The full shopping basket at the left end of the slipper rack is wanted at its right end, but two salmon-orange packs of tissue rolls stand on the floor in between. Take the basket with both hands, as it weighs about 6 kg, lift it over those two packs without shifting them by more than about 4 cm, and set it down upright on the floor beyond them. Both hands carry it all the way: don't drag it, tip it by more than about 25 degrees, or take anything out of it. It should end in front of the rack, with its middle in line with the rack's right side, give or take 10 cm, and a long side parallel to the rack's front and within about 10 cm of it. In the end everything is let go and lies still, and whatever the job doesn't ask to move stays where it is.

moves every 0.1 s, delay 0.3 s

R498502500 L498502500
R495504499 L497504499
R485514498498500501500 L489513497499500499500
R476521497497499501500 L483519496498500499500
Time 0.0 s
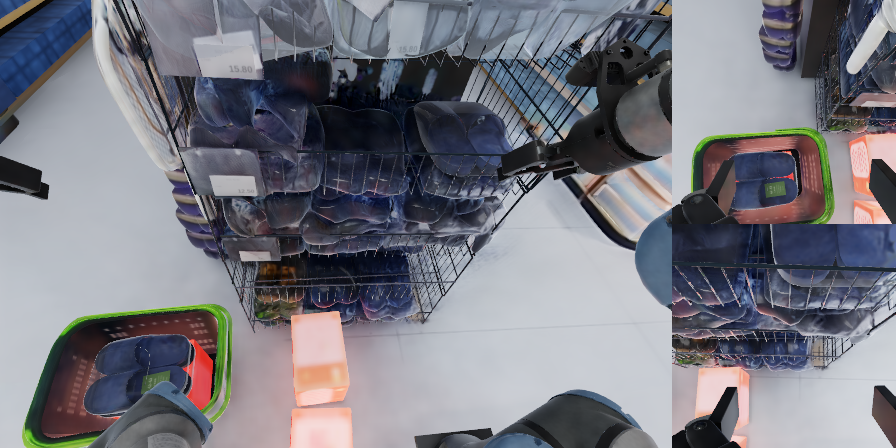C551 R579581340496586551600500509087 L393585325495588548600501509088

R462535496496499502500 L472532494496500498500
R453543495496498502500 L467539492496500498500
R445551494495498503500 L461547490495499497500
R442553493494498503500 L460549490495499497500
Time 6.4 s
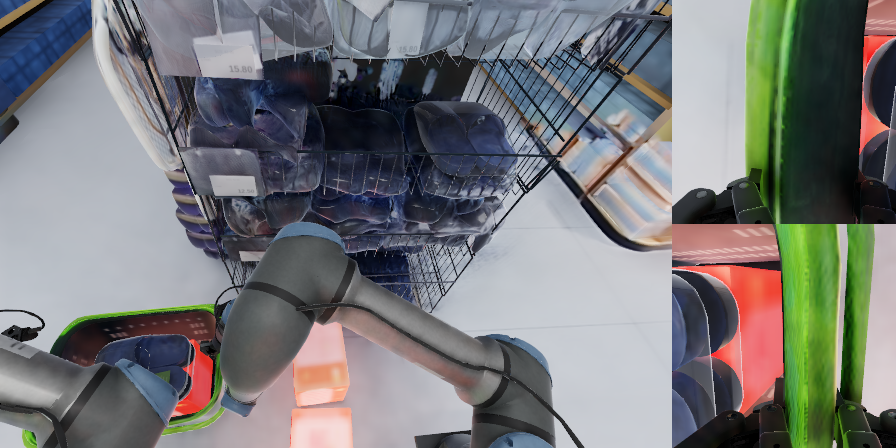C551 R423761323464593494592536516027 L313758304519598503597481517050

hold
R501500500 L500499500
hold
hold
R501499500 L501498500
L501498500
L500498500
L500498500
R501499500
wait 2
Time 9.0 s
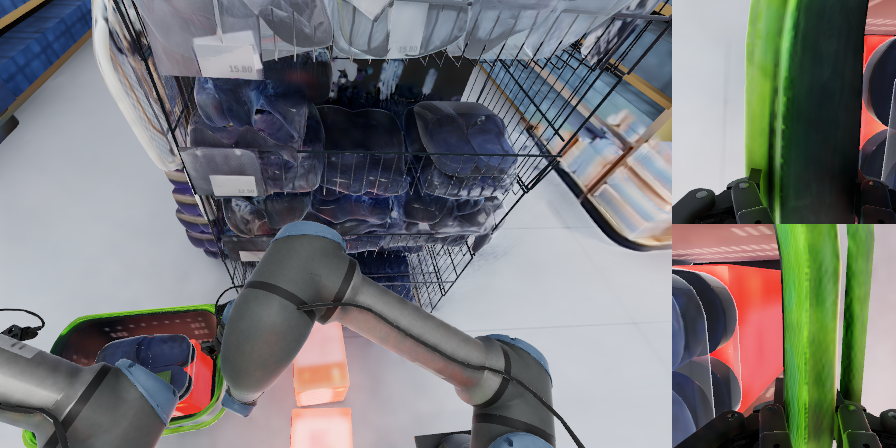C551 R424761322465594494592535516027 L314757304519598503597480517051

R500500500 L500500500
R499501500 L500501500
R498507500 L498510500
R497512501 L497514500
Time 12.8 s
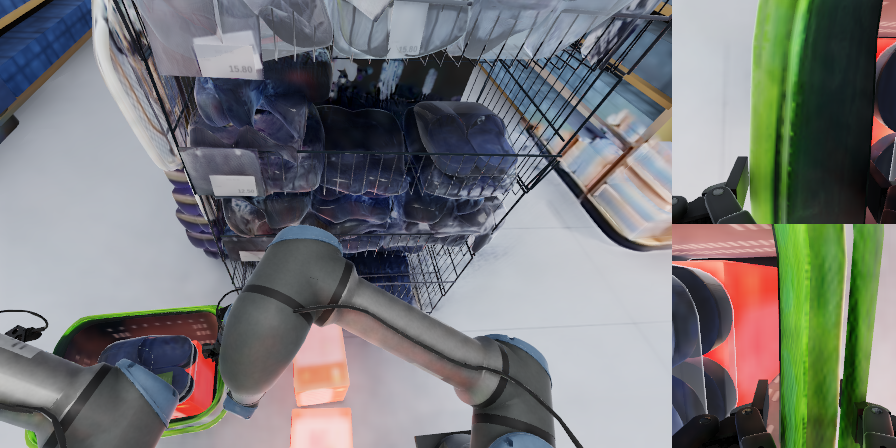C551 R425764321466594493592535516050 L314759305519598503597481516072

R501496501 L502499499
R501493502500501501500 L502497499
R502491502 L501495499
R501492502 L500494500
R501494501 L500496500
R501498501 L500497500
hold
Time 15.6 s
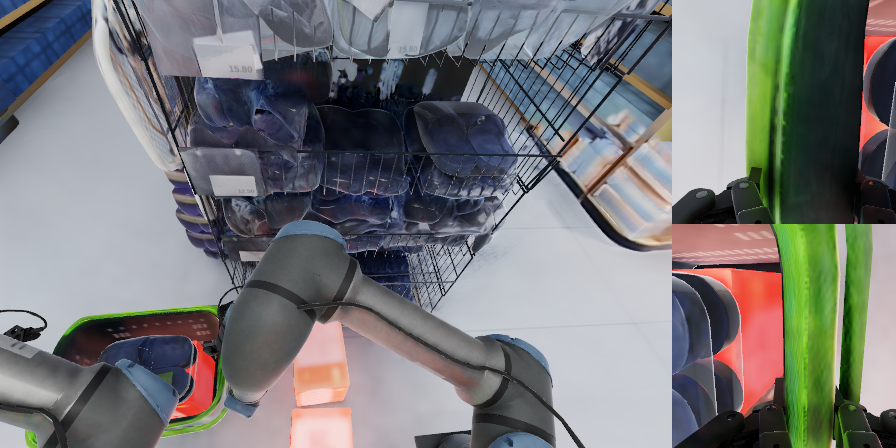C551 R425761323465593494592536515027 L315758304519598503597481516051

hold
R500500499
R500500499 L501499500
R501499499 L501498500
L501498500
L501498500
hold
L501499500
R500499499
L501498500
L501498500
hold
R500499500
R500498500
R500498500 L500498501
R500498500
R499498500
R499498500 L500499500
R499498500
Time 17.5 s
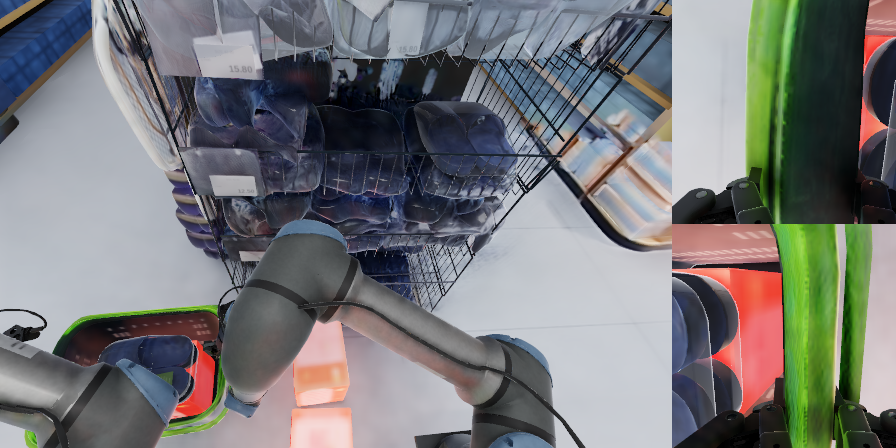C551 R426761322465593494592535515027 L315757304519598503597481516051

R499498500
R499498500
R498498500
R498498500
R498498500
R498498500
R498498501
R498498501
R498498500
R498498500
R498498500
R498498501
R498498501 L499499500
R498498501 L499498500
R498496500 L499497500
R498495500 L499496500
R498492501 L498494500
R497491501 L498492500
R497489501 L498490500
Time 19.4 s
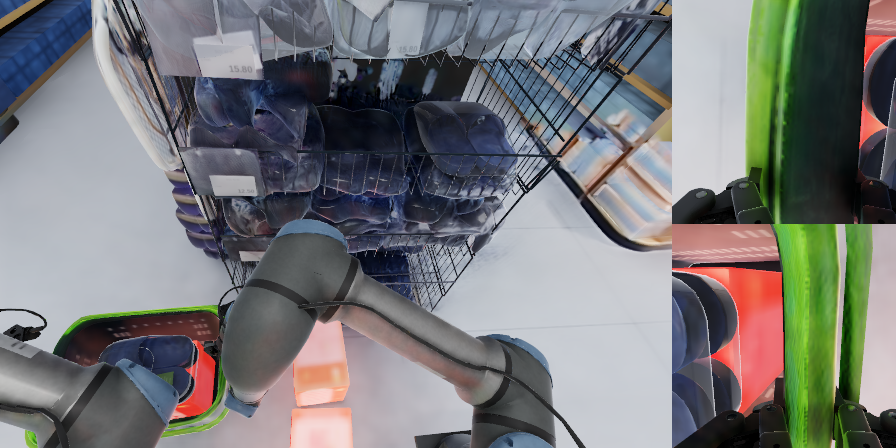C551 R426760322465594494592535515027 L316756304520598503597480516051

R497488501 L498489500
R498485500 L498486500
R498483500 L499485500
R498481500 L498483499
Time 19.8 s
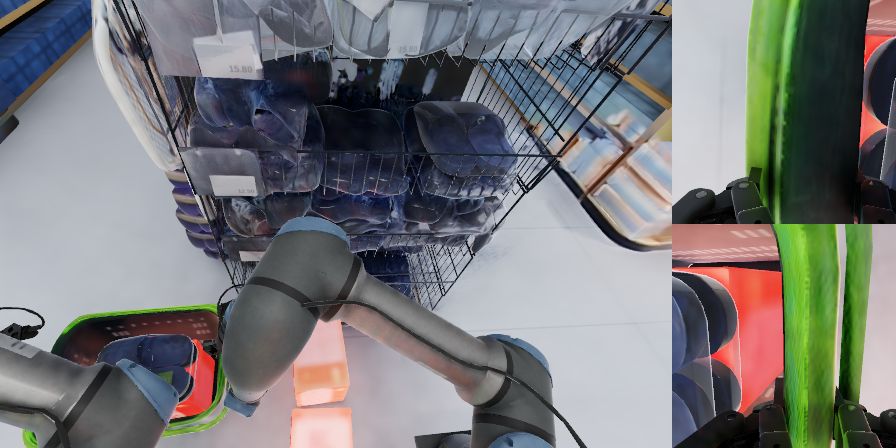C551 R426757322465594494592535515027 L316753304519598503597480516051

R497481499 L498482499
R497478498 L498479498
R497478498 L498478497
R497476498 L498478497
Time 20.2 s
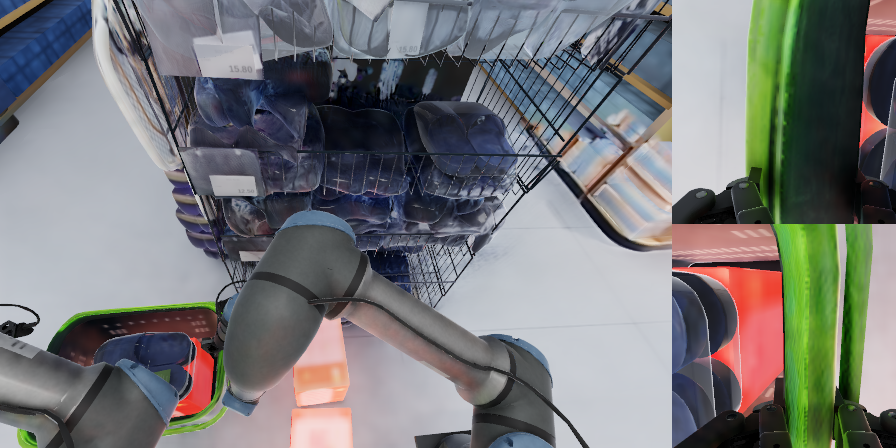C551 R426753322465594494592535515027 L316749304520598503597480516051

R497477497 L498478496
R498476496 L499478496
R498476496 L499478495
R498476497 L499478496
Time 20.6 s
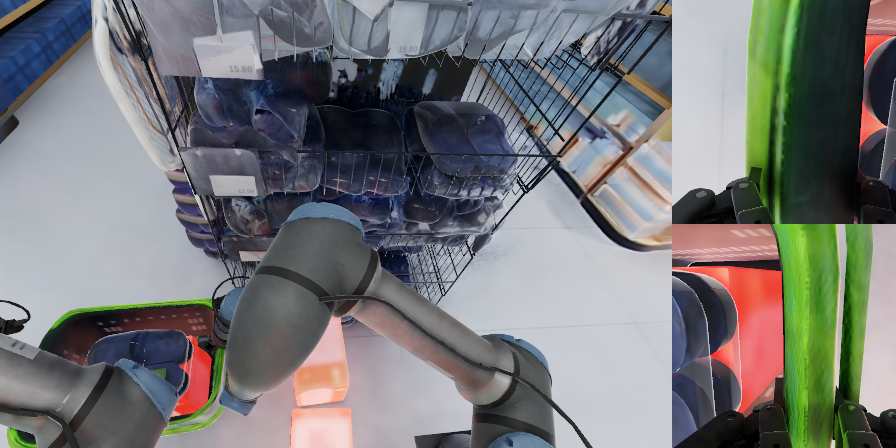C551 R426744321465594494592535515027 L316740303520598503597480516051

R497476497 L498478496
R497476497 L498477496
R498476496 L499477496
R500476497 L501477496
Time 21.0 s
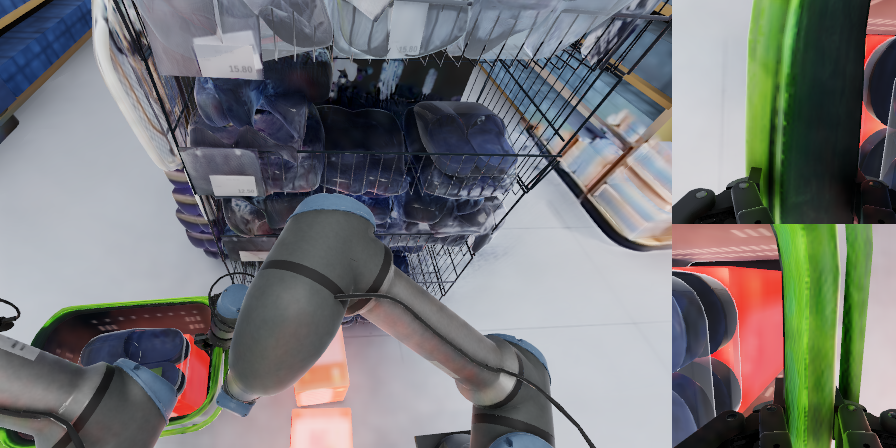C551 R426737319465594494592535515027 L316732301519598503597480516051

R501476497 L502478497
R504476498 L505478497
R505476499 L506478498
R509476500 L510478499
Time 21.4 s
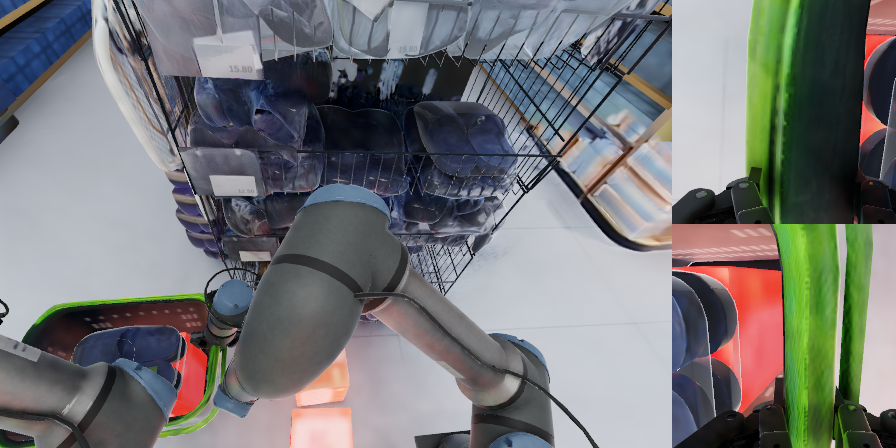C551 R427729318465594494592535515027 L317724300519598503597480516051

R510476501 L511478500
R514476502 L515477501
R516476502 L517477502
R520476503 L521477502
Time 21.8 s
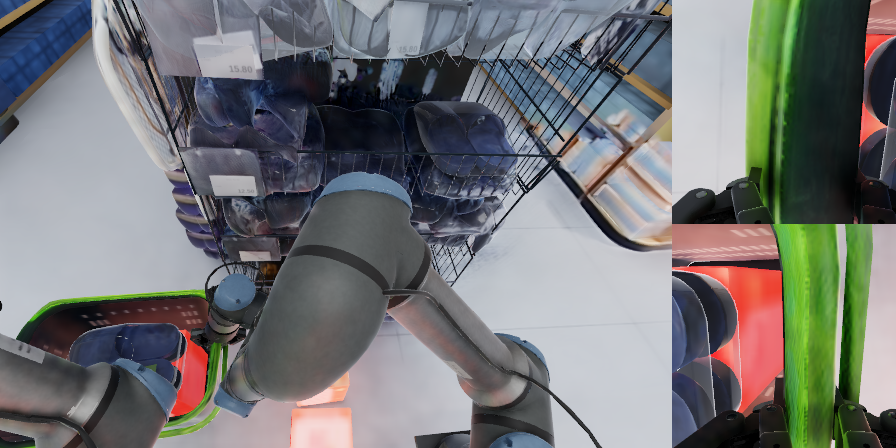C551 R431721317466594494592535515027 L320717299520598503597480516051

R521476503 L522478503
R524476503 L525478503
R526477503 L526478503
R528477503 L529478503
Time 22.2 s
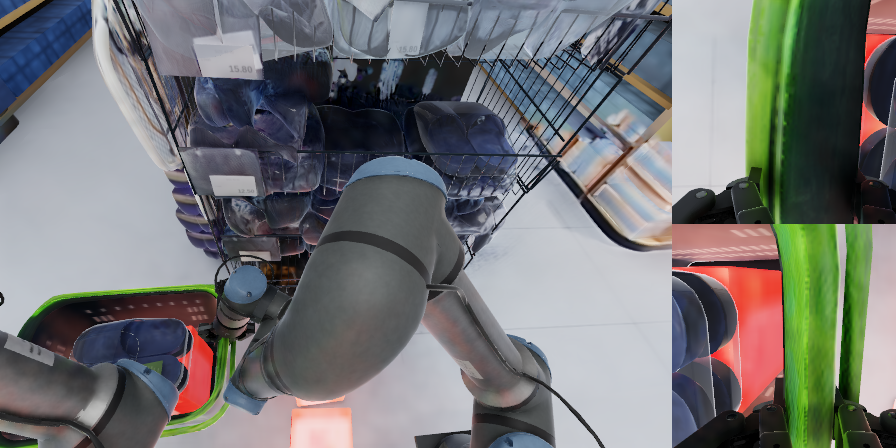C551 R438713318465594494592535515027 L328709300519598503597480516051

R528477504 L529477504
R530477504 L530478504
R529476503 L530478504
R530477503 L531478503
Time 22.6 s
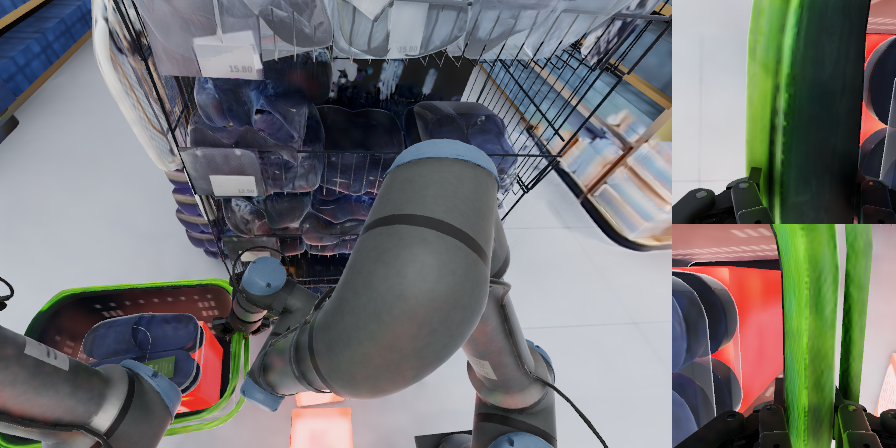C551 R449705319465594494592535515027 L338701300519598503597480516051

R530477503 L530478503
R530478504 L531479503
R530479504 L530480504
R530480504 L530481504
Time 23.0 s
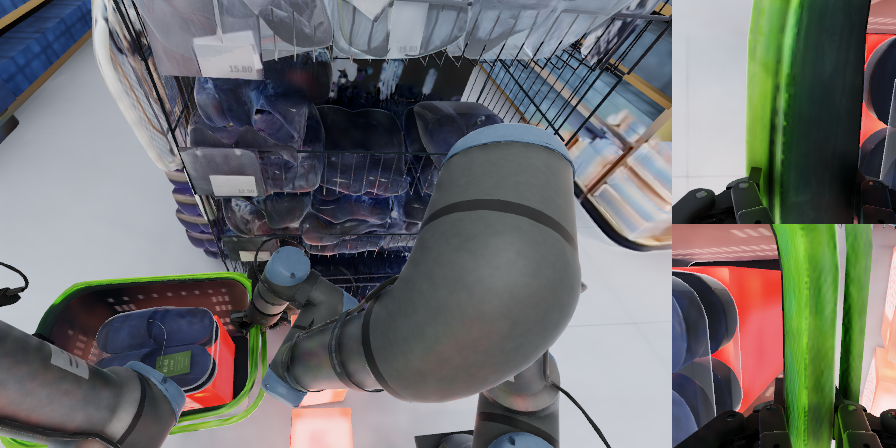C551 R461697319465594494592535515027 L350693301519598503597480516051

R530482503 L530482504
R530484503 L531484504
R530485503 L530486504
R530488503 L531488504
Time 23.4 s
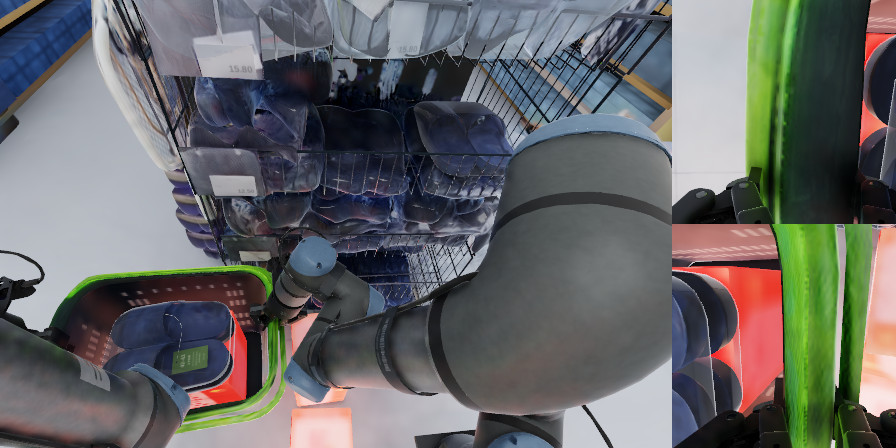C551 R472690320465594494592535515027 L362686302519598503597480516051

R530489503 L530490503
R530492504 L530492504
R530493504 L531494504
R530495503 L531495504
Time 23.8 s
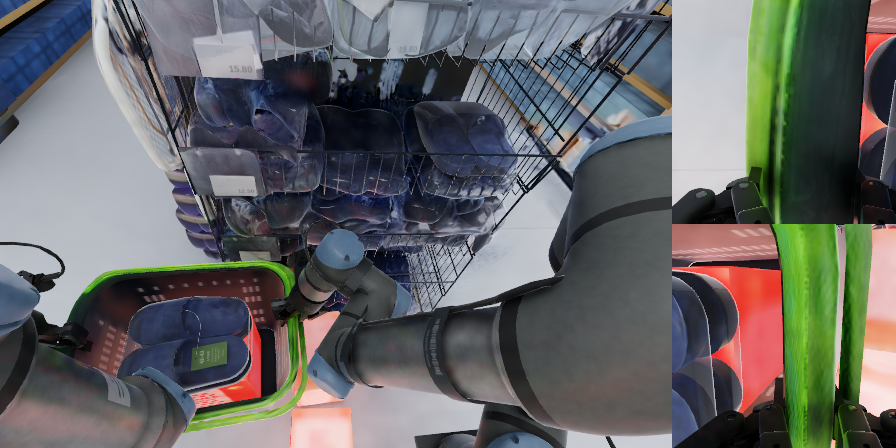C551 R484686321465594494592535515027 L373682303519598503597481516051

R530496503 L531496503
R530497503 L531498503
R530498503 L531498504
R530499503 L531499504
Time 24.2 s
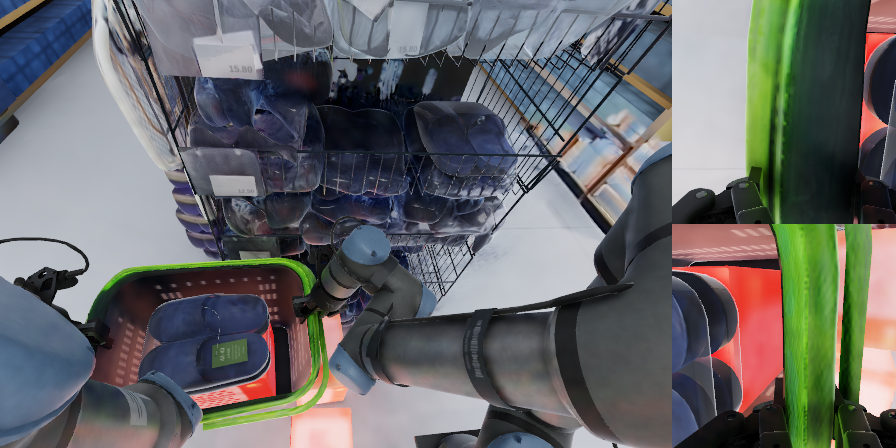C551 R496684322465594494592535515027 L385680303519598503597481516051

R530499503 L531499504
R530499503 L531499504
R530499503 L531499505
R530499503 L531499504
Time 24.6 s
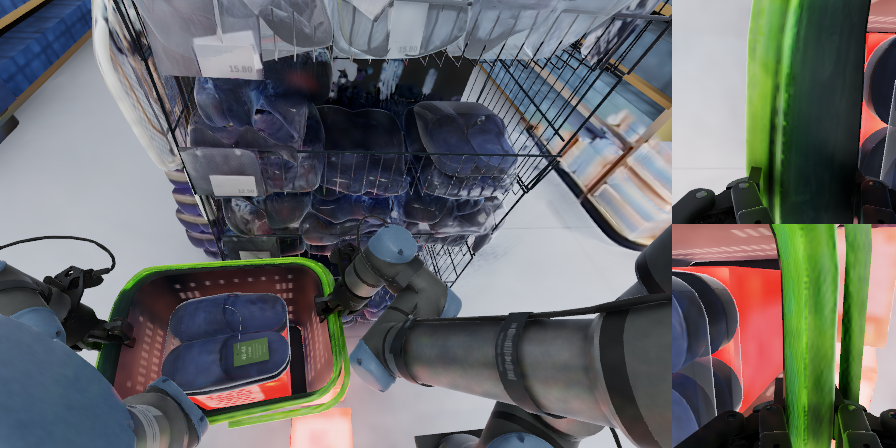C551 R507684322465594494592535515027 L397680304519598503597481516051

R530499503 L531500504
R530499503 L531499504
R530499504 L531499505
R531499504 L531499505
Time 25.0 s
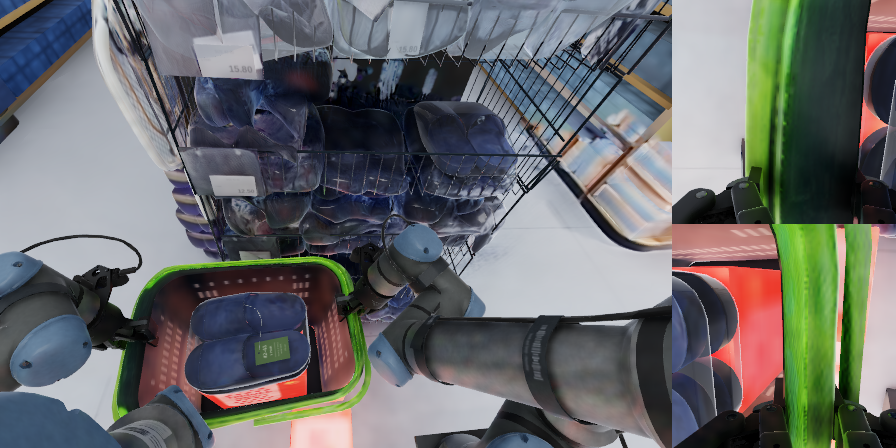C551 R519684323465594494592535515027 L408680305519598503597481517051

R531499503 L531499505
R531499503 L531499504
R530500503 L531498505
R530500503 L530499505
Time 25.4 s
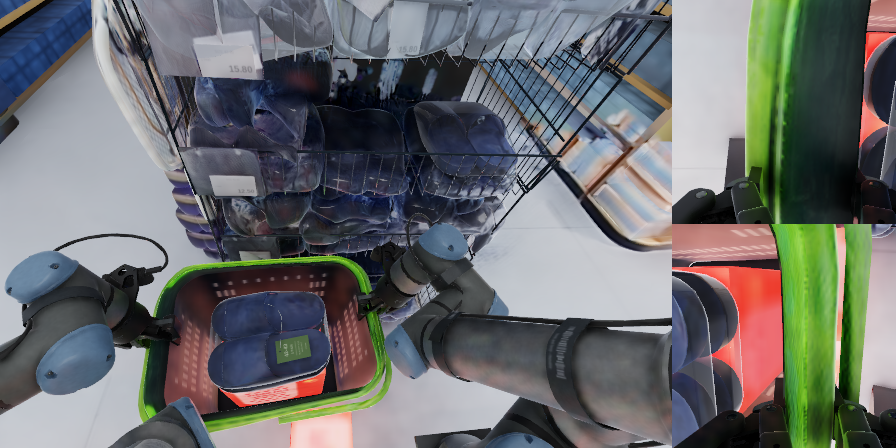C551 R531684324465594494592535515027 L420680306519598503597481516051

R529500503 L530499505
R527499502 L528499505
R526499502 L526499504
R522499503 L523498505
